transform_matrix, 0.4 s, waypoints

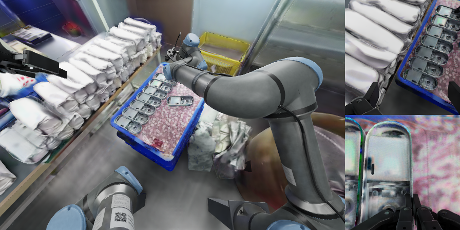R 801 66 20, 14 38 -91, 94 -35 -1, 4. L 375 368 419, 47 0 -88, 1 -100 1, 88. Camera 129 6 654, 49 5 -87, 6 -100 -3
right matrix: 0.326 0.935 0.139 0.801 0.854 -0.354 0.382 0.066 0.406 -0.006 -0.914 0.020; gripper: 0.004
left matrix: 0.882 0.006 0.471 0.375 0.010 -1.000 -0.005 0.368 0.471 0.009 -0.882 0.419; gripper: 0.088

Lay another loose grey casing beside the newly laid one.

right matrix: 0.326 0.935 0.139 0.800 0.854 -0.355 0.382 0.062 0.406 -0.005 -0.914 0.030; gripper: 0.018
